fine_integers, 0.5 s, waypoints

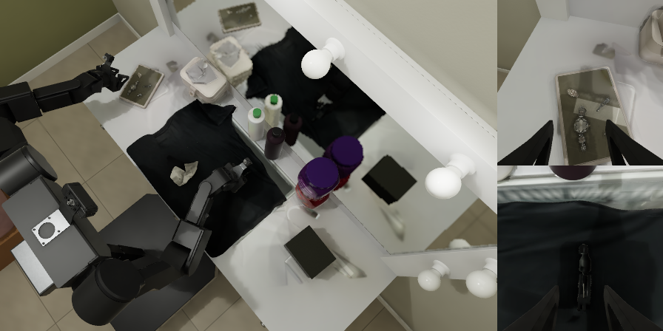R 511 -97 35, 50 -4 -87, -7 -100 1, 44. L 408 532 132, 72 19 -67, 25 -97 -1, 52. Camera 301 -384 1367, 19 22 -96, 75 -66 0
51076,-9693,3451,30049,-946,8061,4390,40827,53223,13213,-27513,-3491,-12213,5152

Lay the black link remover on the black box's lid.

51774,-9984,931,29973,-1235,7954,4331,40820,53233,13208,-27512,-3493,-12202,5174
